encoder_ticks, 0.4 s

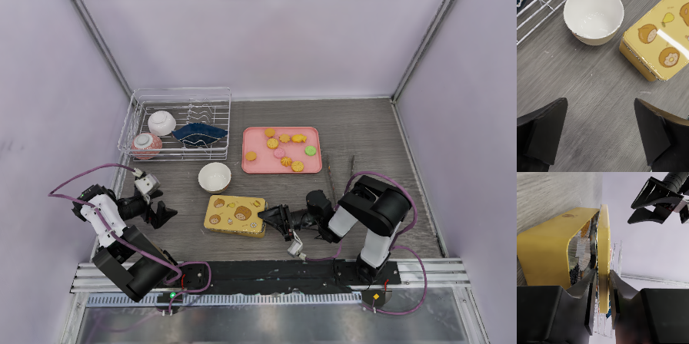R joints 44 104 15 73 -55 -103, 162 18 84, -17 97 -15, -3 14 99, 14. L joints 45 68 46 -76 61 99, 199 317 138, 57 -67 -47, -76 -65 1, 82. Camera -169 15 944, 50 1 -86, -1 -100 -2
2549,3226,2217,2882,1426,874,14,2558,2818,2566,1179,2746,3178,82

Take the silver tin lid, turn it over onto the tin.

2537,3239,2210,2903,1422,883,0,2500,2749,2546,1267,2714,2995,82
